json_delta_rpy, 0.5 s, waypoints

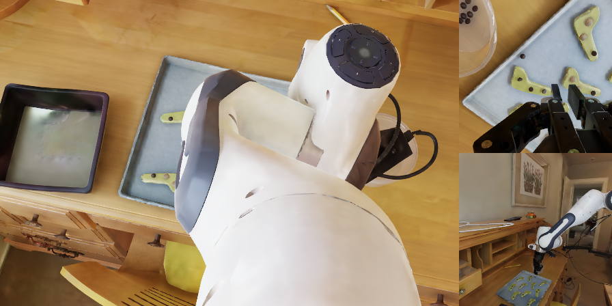R 630 -79 79, 12 9 -99, -63 78 0, 12. Camera 323 -14 843, 36 3 -93, 8 -100 0

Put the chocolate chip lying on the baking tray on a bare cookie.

{"arm": {"position": {"x": 16.5, "y": -34.0, "z": -27.2}, "rotation": {"roll": -0.1, "pitch": 0.9, "yaw": 42.5}, "grip": 0.15}}
